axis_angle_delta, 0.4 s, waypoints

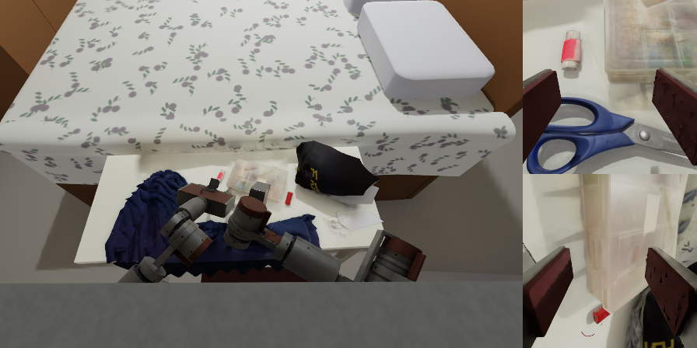R 431 -5 46, 67 -21 -71, 68 -21 70, 47. L 458 141 66, 67 -22 -71, -31 -95 0, 56. Base. Head 0 60. Camera 66 0 827, 51 0 -86, 0 -100 0

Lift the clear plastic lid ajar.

right position: 1.8 -0.5 -0.9; rotation: 0.46 -0.67 -0.58 0.6; gripper: 4.6
left position: 0.0 0.0 0.0; gripper: 5.6
base: 0.0 0.0 0.0
head: 0.0 -0.1
